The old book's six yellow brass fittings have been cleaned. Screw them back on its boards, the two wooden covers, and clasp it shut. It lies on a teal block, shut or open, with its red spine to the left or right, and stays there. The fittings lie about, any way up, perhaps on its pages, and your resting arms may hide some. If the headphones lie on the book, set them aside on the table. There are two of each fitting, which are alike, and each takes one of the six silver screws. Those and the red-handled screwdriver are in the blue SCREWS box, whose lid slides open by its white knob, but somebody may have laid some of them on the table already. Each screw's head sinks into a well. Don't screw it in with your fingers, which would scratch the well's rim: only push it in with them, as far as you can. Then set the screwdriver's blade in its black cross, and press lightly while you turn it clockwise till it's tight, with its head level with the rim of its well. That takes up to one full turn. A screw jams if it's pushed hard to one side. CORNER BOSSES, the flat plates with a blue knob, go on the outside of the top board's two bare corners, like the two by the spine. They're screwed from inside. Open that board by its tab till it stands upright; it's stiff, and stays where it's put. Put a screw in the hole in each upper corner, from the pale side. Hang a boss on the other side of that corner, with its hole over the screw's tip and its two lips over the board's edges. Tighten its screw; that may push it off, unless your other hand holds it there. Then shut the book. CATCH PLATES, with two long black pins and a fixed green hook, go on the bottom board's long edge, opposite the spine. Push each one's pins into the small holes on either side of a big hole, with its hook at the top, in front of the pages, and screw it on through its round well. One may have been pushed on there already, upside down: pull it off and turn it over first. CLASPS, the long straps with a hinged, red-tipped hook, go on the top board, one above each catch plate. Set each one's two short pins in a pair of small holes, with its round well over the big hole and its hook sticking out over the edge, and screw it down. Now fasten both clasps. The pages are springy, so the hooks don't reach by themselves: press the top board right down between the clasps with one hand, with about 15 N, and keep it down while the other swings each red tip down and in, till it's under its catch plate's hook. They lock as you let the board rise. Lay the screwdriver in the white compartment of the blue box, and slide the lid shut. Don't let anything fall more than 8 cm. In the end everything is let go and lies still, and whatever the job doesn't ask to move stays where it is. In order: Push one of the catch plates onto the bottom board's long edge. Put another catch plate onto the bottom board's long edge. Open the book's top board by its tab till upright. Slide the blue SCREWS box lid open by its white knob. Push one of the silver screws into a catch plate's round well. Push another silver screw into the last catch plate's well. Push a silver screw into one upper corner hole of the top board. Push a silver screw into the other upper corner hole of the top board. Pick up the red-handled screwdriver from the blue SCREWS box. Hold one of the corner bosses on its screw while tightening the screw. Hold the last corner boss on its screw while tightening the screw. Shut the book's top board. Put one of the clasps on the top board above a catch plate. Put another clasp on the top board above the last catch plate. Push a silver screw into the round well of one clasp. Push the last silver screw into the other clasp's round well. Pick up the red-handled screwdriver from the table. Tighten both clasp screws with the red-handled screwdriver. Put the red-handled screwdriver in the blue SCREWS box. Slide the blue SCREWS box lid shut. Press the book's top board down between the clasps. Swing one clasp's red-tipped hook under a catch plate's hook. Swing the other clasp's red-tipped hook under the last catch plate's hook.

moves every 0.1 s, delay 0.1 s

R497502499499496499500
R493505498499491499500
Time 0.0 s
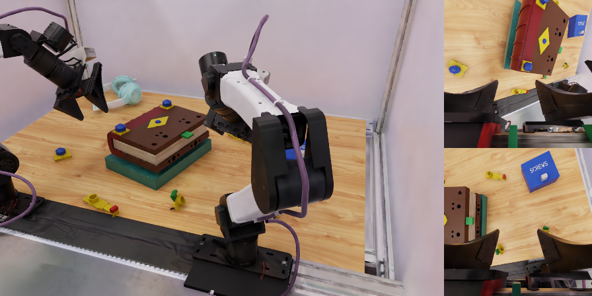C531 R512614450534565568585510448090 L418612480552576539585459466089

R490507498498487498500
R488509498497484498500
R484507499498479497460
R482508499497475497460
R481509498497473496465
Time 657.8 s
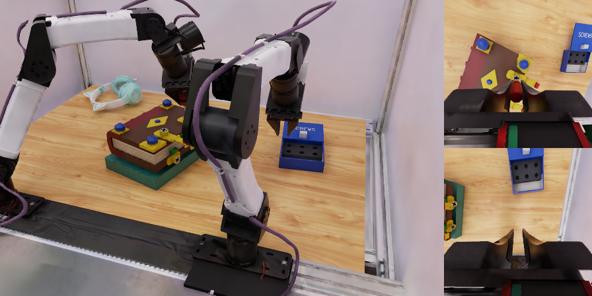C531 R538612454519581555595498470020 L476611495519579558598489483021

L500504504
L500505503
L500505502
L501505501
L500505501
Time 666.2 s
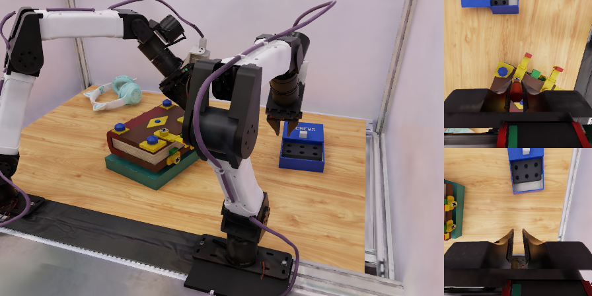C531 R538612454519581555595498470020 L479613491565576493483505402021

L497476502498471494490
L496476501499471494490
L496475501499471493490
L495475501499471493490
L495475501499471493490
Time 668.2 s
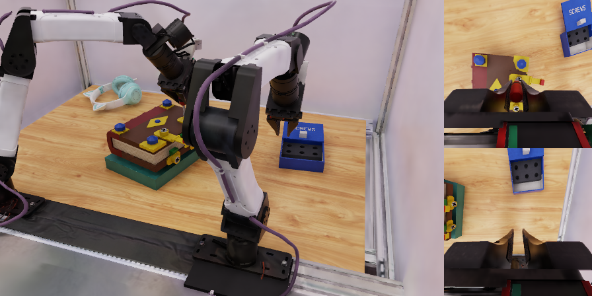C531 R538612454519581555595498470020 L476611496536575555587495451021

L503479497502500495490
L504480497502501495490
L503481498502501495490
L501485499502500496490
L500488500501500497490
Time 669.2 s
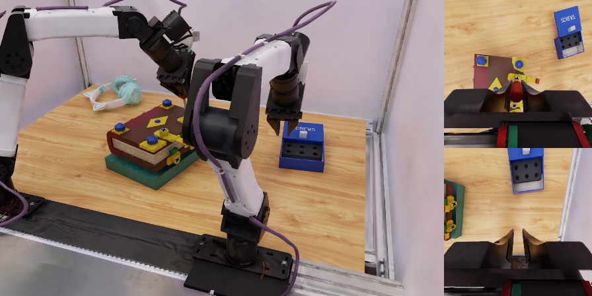C531 R538612454519581555595498470020 L477605495539573557587492451021

L500502500
L500502500
L500502500
L500502500
L500502500
hold
hold
L500502500
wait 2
L500506500
L500510500500500501490
L500513500
L501516500500499502490
L501516500
L502513500
L502512501
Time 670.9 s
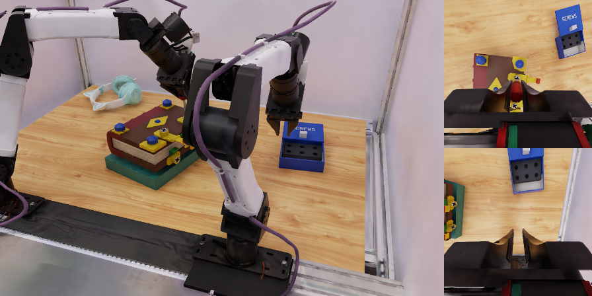C531 R538612454519581555595498470020 L477606495538573557587492451021

L502513501
L502513501
L502514501
L501514500
L501512500
L502509500
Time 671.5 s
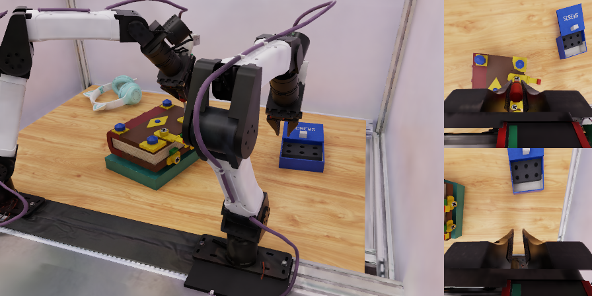C531 R538612454519581555595498470020 L477608495538573557587493451021

L502508501
L502509500
L501509500
L501509500
L501507500
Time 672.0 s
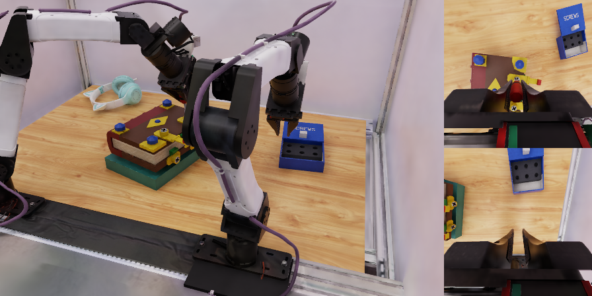C531 R538612454519581555595498470020 L477609495538573557587493451021

L501507501
L500507500
L500507500
L500507500
L500504500
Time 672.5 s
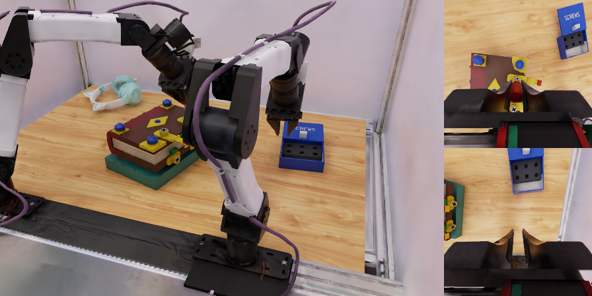C531 R538612454519581555595498470020 L477610495537573557587493451021

hold
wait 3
L500500499
L501501499
L502501498
L502502498
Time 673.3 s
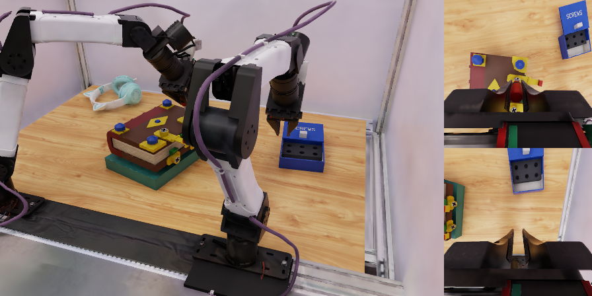C531 R538612454519581555595498470020 L477611495537573557587494451021

L502503498
L502504499
L502505499
L502506499
L502506498
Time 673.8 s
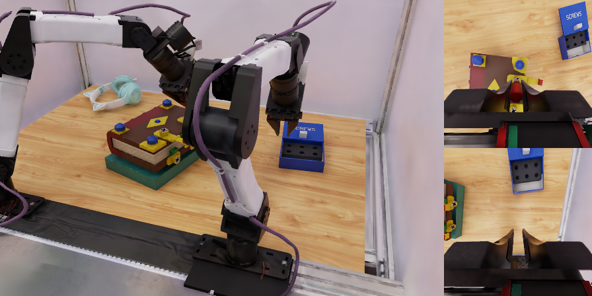C531 R538612454519581555595498470020 L478611496537572558587494452021

L501506498
L501506497
L501506497
L501506497
L501506497
L501506497
L501506497
L501498498499501500490
L500490499500500500490
L499489498499501500490
L499488498498502500490
L499488498
L499488498
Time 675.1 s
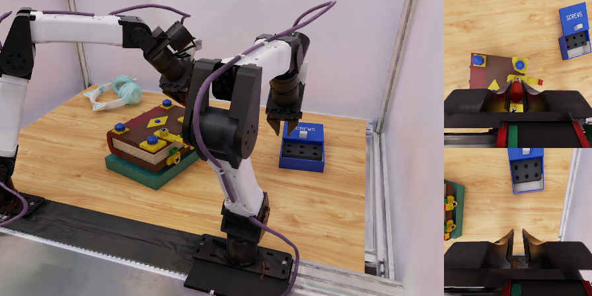C531 R538612454519581555595498470020 L477611496537572559587495452021

L500489499
L500488499
L500488499
L500488499
L500489500
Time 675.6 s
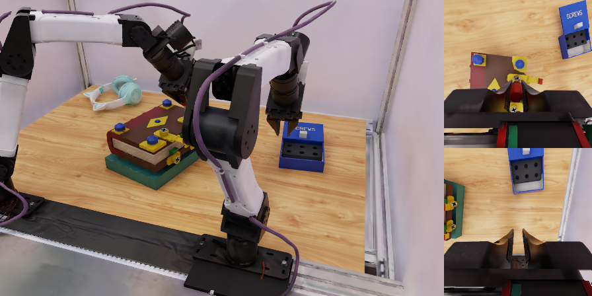C531 R538612454519581555595498470020 L477610495537573558587494451021

L500493500
L499497501
hold
hold
hold
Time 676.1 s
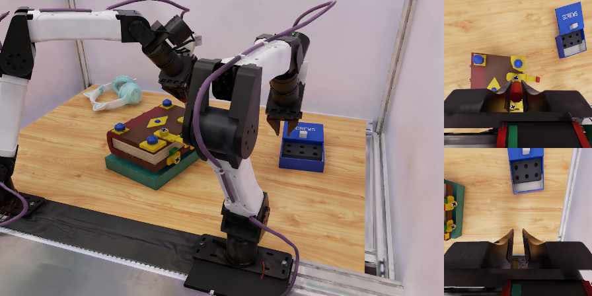C531 R538612454519581555595498470020 L478608494538573556587493451021

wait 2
L499497502501506500490
L498495504502511501490
L499495503503517501490
L499495503503519500490
L499494500503521499490
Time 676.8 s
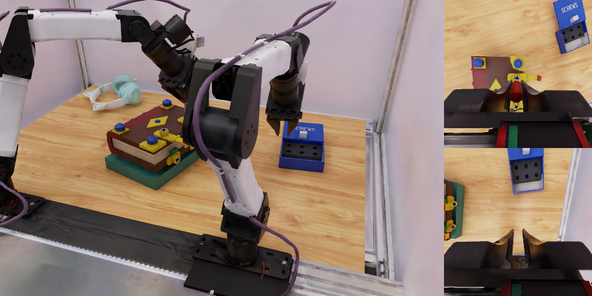C531 R538612454519581555595498470020 L477609495541575552580497440021

L501490497504523498490
L502490497504517496490
L503492498503511495490
L502493499502506495490
L503495499501503496490
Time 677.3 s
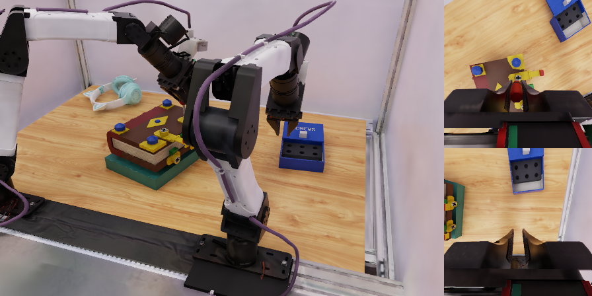C531 R538612454519581555595498470020 L477610494549575544568499427021

L504496499501502496490
L503496499501501496490
L502497500501500496490
L502498499501500496490
L501499499501500497490
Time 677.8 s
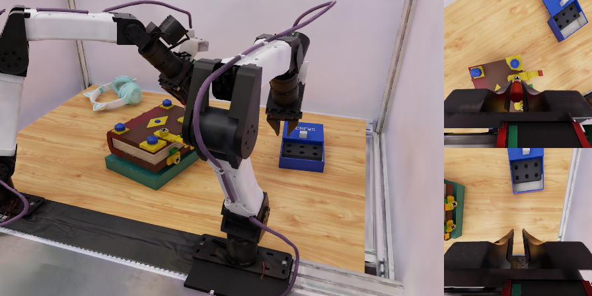C531 R538612454519581555595498470020 L478610494550574544567499426021

L500499499500500497490
L500498500500500497490
L500499500500500497490
L501499499501500497490
L500499499
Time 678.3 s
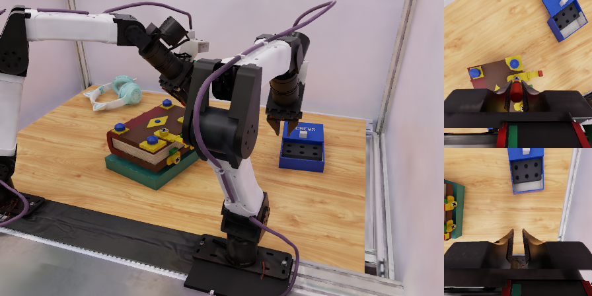C531 R538612454519581555595498470020 L478611494551574544567498426021

L500496500501500497490
L500493500501500497490
L499494500
L499493499
L499494500
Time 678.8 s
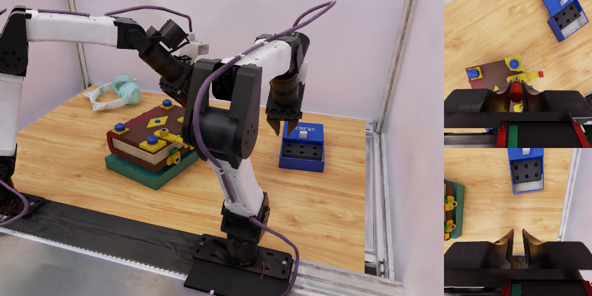C531 R538612454519581555595498470020 L478612494551574544567498426021

L500494500
L501497500
hold
L500502500
L500502500
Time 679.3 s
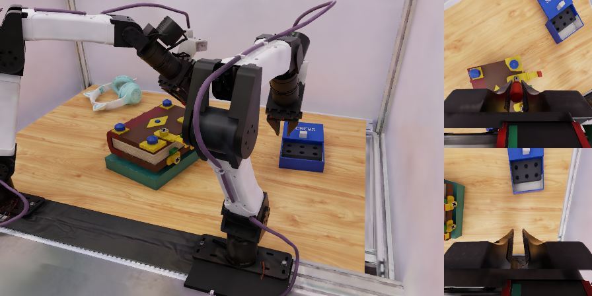C531 R538612454519581555595498470020 L478610494553572544567497425021

L500502500
hold
L500502500
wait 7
L500503500
L500503500
L500503501
L500504501
L500504501
L499505502
L499505503
L500506502
L502506501
L502505501
L502504501
L502503501
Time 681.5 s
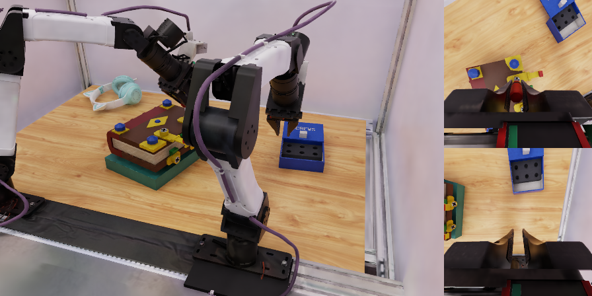C531 R538612454519581555595498470020 L478612494553573544567497426021

L502502501
L501503501
L501503501
L501503501
L501502501
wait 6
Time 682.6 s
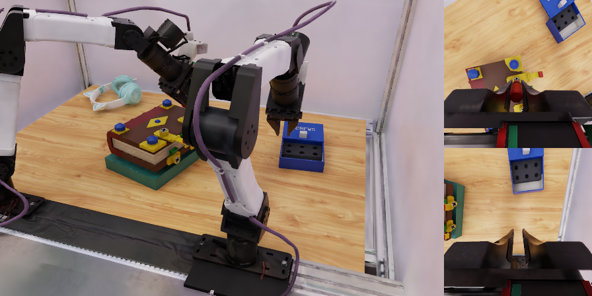C531 R538612454519581555595498470020 L479612494553572544567497425021

hold
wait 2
L500498501501507500490
L500498502503515500490
L502500501503522500490
L501500500504525500490
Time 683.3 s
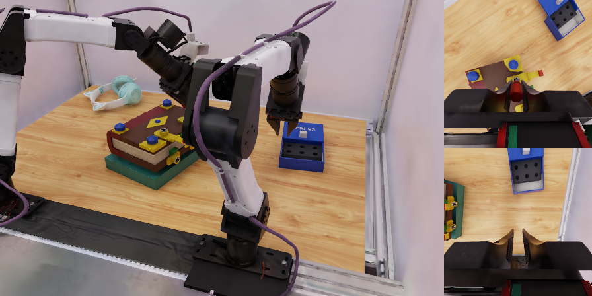C531 R538612454519581555595498470020 L479612494557572540559498419021

L502498499504527501490
L502496499504528501490
L502497499504528502490
L502498499505529502490
L501498499505529502490
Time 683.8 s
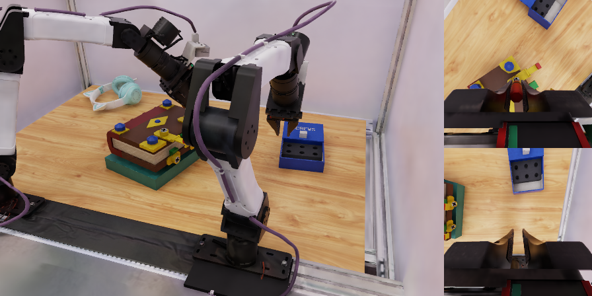C531 R538612454519581555595498470020 L479612493565572524534500406021

L501499499505529503490
L501499499505529503490
L501499499505529503490
L500499498505529502490
L500500499505529502490
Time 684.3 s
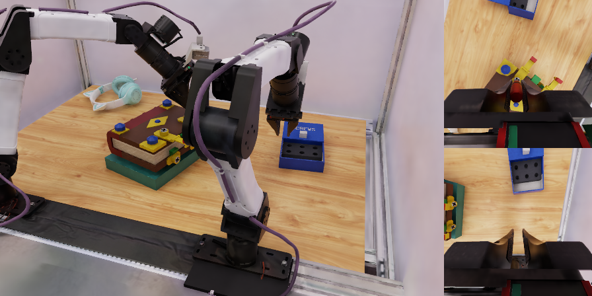C531 R538612454519581555595498470020 L479612493568573504502504400021

L500500499505529502490
L499500500505529502490
L499501500506529502490
L498501500506530501490
L498501500506530501490
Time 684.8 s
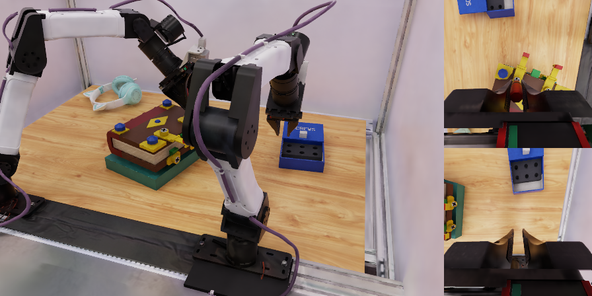C531 R538612454519581555595498470020 L479613491563575483467506406021

L497501500506530501490
L498503499505530501490
L498505498505530500490
L498504500504522500490
L498504501504515499490
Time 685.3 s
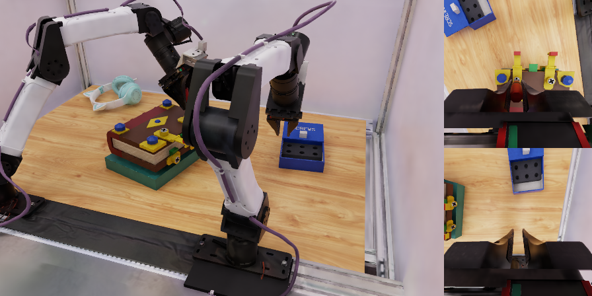C531 R538612454519581555595498470020 L478613490554577467442507419021

L499504502503509499490
L500504502502505499490
L500500500500500500490
L500500500500500500490
hold
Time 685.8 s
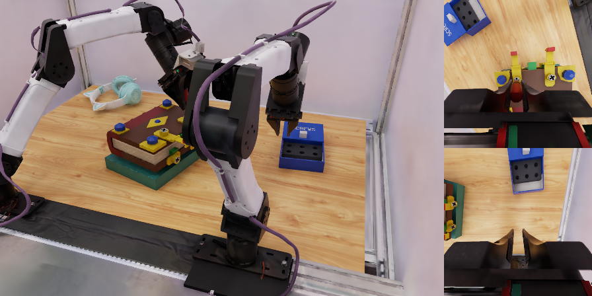C531 R538612454519581555595498470020 L478613490552577464435509425021

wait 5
L500501500500495500490
L501501499500491500490
L500492498500492501490
L499481498500494501490
L498480501500488500490
L496480501500482498490
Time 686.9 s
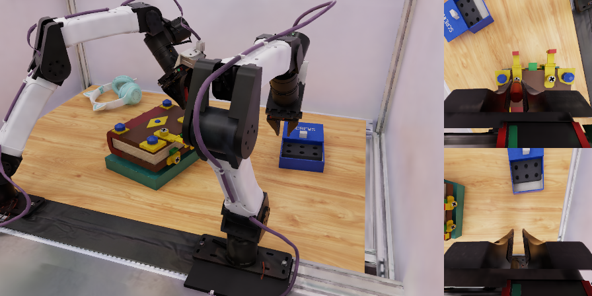C531 R538612454519581555595498470020 L479611491555577468440509420021

L495484498498476498490
L495484498498473498490
L497484498497471498490
L499483497496470497490
L499483496496470497490
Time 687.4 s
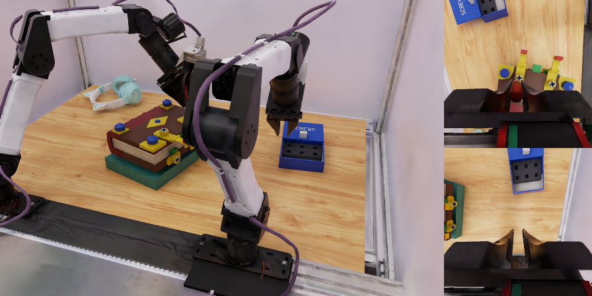C531 R538612454519581555595498470020 L478611493562576481462509408021

L499483496496470496490
L499483495496470496490
L498482495496469496490
L498482495496469496490
L498482495496469495490
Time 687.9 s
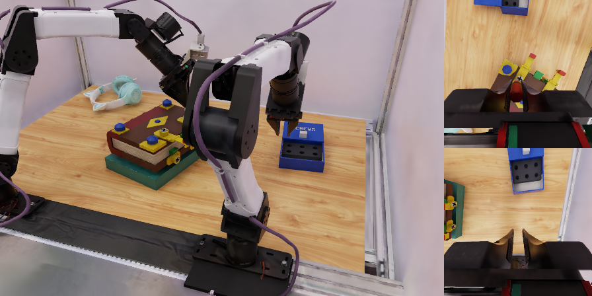C531 R538612454519581555595498470020 L478611494566575501494507400021

L497482495496470495490
L497481495496470494490
L496481495496470494490
L496481496496469494490
L495480496496469494490
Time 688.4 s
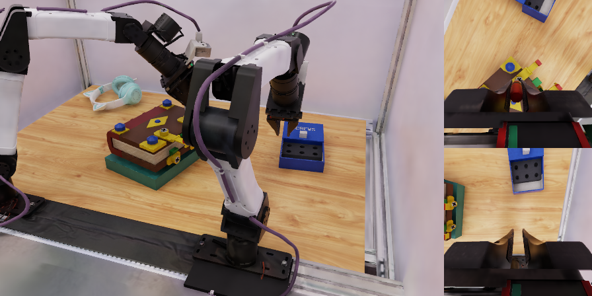C531 R538612454519581555595498470020 L479611494563574522530503405021

L495479496497469493490
L495479497498469493490
L496479498498469493490
L495479498498469493490
L495479499498468494490
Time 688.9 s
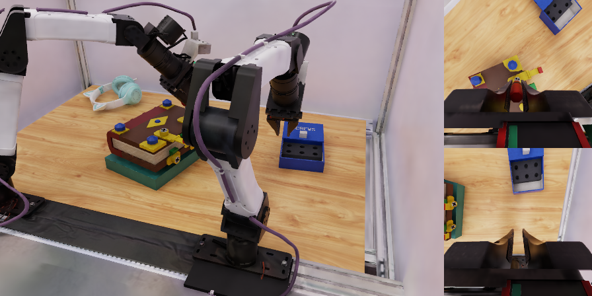C531 R538612454519581555595498470020 L479611495555574539559499419021

L494480500497469494490
L493482501497470495490
L492490500497477497490
L492494498498484500490
L493494496499491500490
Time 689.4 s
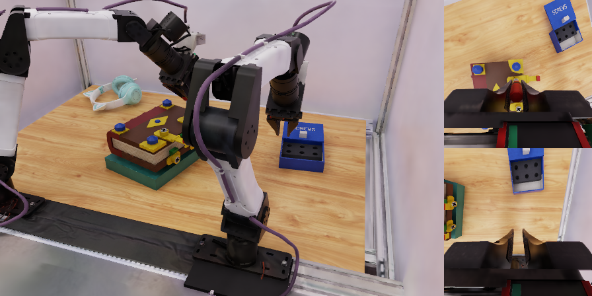C531 R538612454519581555595498470020 L478608496546572552579494439021

L495491494500494500490
L496490494500496499490
L496489494500497500490
L497490495
L497491497
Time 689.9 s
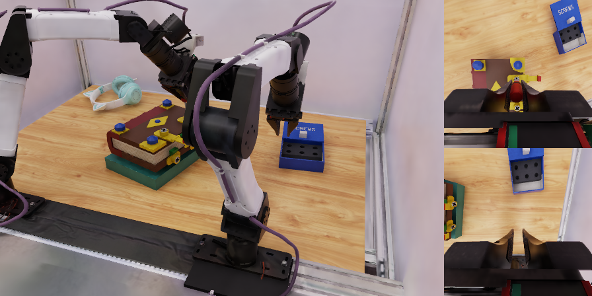C531 R538612454519581555595498470020 L478607495543573553581494442021

L497495499
L497497499
L499497499
L500496500
L500496500
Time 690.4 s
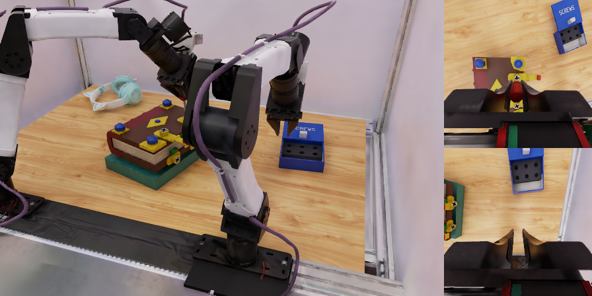C531 R538612454519581555595498470020 L477607495542574553582495443021

L500496500
L500496500
L501496500
L500496500
L500496500
L501497500
L501498500
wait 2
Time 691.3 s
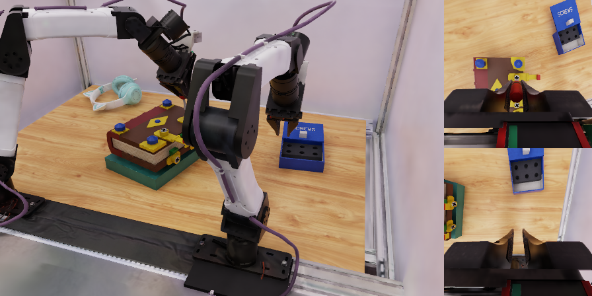C531 R538612454519581555595498470020 L477606495542573554582494443021

hold
L501505500
L502508500501501499490
L502511500
L502513500
L502513500
L502511500
L501511500
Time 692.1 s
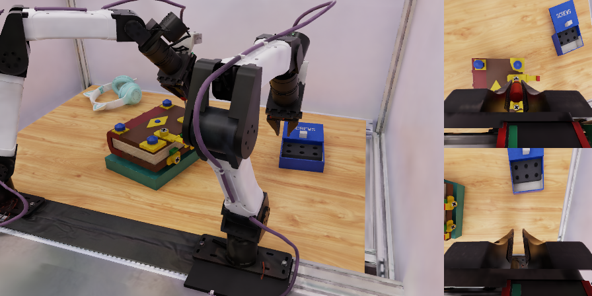C531 R538612454519581555595498470020 L478607495544571554582493443021

L500512500
L499512500
L498513500
L498513500
L498512500
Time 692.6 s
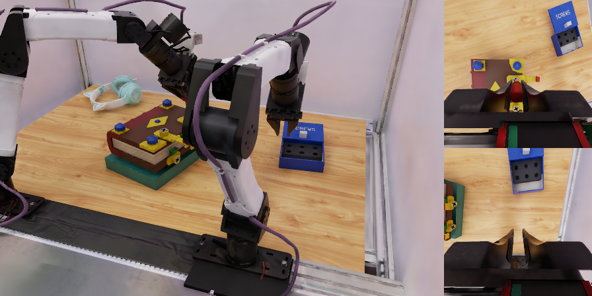C531 R538612454519581555595498470020 L478608496544571554582493443021

L499511500
L499511500
L498512500
L498512500
L498510500
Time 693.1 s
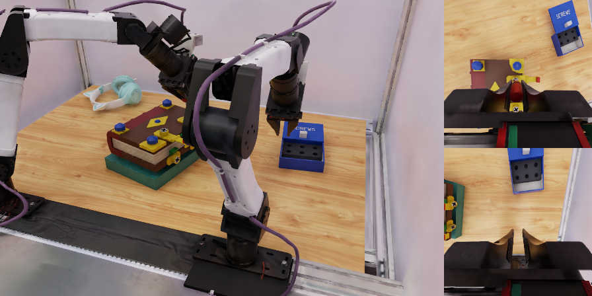C531 R538612454519581555595498470020 L478609496544571554582493443021

L499506500
L499506500
L499506500
L499504500
hold
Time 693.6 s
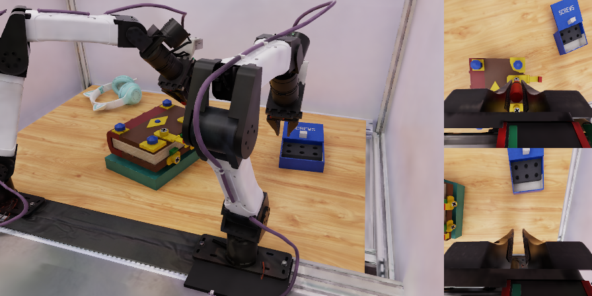C531 R538612454519581555595498470020 L478610495544572554582494442021

hold
hold
L501501500
L501501499
L501501498
L501501498
L501501498
L501501498
L501501498
L502501498
L502501498
L502501498
L502501498
L502501498
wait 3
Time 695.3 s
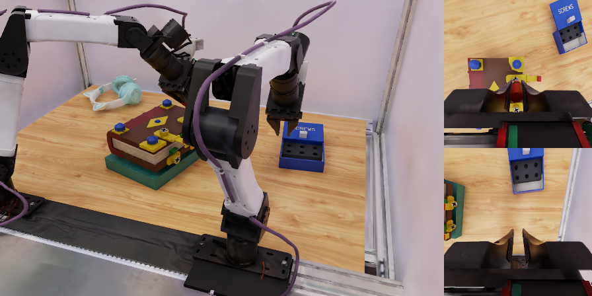C531 R538612454519581555595498470020 L478610495544572554581494442021

hold
hold
hold
hold
hold
L500501501
L499501502
L499501502
L499500502
L499500502
L499500502
L499500502
L499501502
L498501502
L498501502
L499501502
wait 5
L500497499
L501494498
L500495500
L499496501
L497499502
L497501501
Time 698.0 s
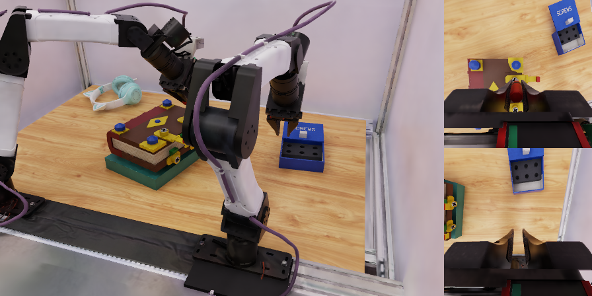C531 R538612454519581555595498470020 L479610495544572554581493442021

L497501501
L498502500
L498502500
L498503500
L498503500
L498503500
L498504500
L498504500
L498504500
L498504500
L499503500
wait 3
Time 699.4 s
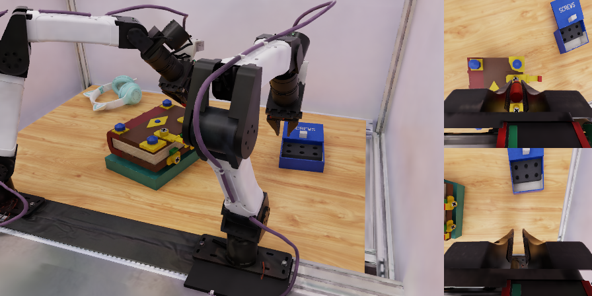C531 R538612454519581555595498470020 L478611495544572554581494442021

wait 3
L500500500
hold
L499501500
hold
L499500501
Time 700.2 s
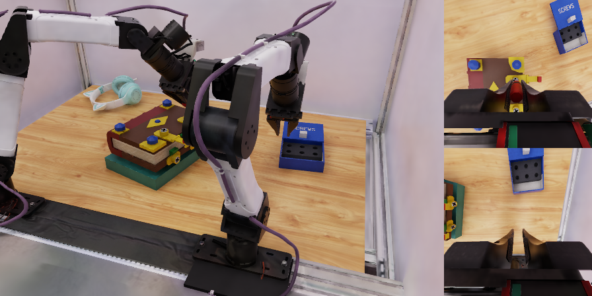C531 R538612454519581555595498470020 L479611495544572554581494442021

L498501500
L499502500
L499503500
L499504500
L499505501
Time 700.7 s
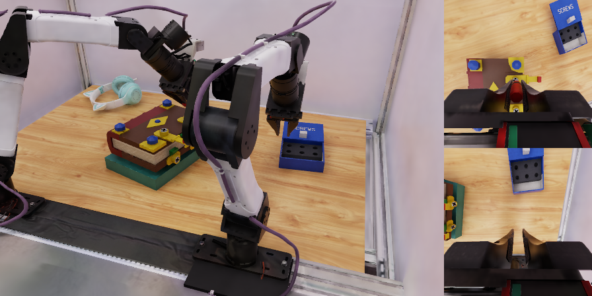C531 R538612454519581555595498470020 L479611495545572554581493442021

L499505501
L499505501
L499505501
L499505501
L499505501
L499505501
